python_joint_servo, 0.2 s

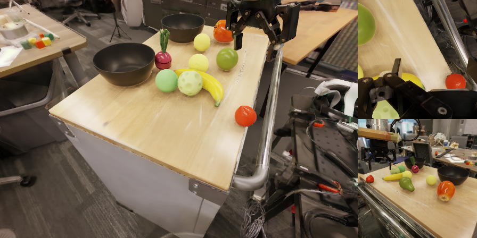R joints 9 -12 -5 -140 -2 117 -54, 405 27 106, -17 -2 -98, -84 52 14, 87. Camera 407 443 300, 27 -62 -73, -91 -40 0
arm.servo_j([0.153, -0.215, -0.083, -2.438, -0.029, 2.046, -0.938])
arm.gripper.move(0.087)

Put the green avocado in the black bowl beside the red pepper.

arm.servo_j([0.131, -0.190, -0.135, -2.433, -0.070, 2.122, -1.150])
